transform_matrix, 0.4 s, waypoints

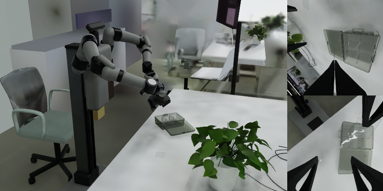R 445 -133 173, -25 45 -86, 67 72 18, 67. L 434 -19 171, 49 -40 -78, -42 67 -61, 1. Camera 904 -1660 829, -32 88 -34, 94 34 0
right matrix: -0.695 0.674 -0.251 0.445 0.531 0.716 0.453 -0.133 0.485 0.181 -0.855 0.173; gripper: 0.067
left matrix: -0.765 -0.423 0.485 0.434 -0.625 0.668 -0.403 -0.019 -0.153 -0.612 -0.776 0.171; gripper: 0.001

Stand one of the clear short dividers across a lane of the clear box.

right matrix: -0.782 0.614 -0.104 0.427 0.593 0.785 0.180 -0.183 0.192 0.079 -0.978 0.128; gripper: 0.068
left matrix: -0.754 -0.614 0.236 0.459 -0.653 0.740 -0.160 0.000 -0.077 -0.274 -0.959 0.173; gripper: 0.000
